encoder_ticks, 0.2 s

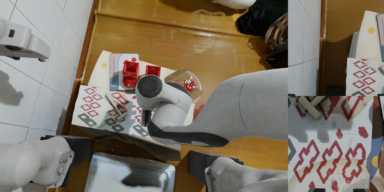R joints 20 15 34 -143 -22 155 28, 258 -12 102, 2 0 -100, 100 -1 2, 27. L joints 1 -39 1 -158 0 120 45, 331 408 313, 2 -1 -100, 3 -100 1, 78. Camera 114 -10 806, 25 3 -97, 11 -99 0
2277,2216,2433,417,1802,3807,2366,27,2060,1600,2054,248,2044,3413,2556,78

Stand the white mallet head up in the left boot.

2400,2297,2369,511,1791,3782,2656,28,2060,1600,2054,248,2044,3413,2556,78
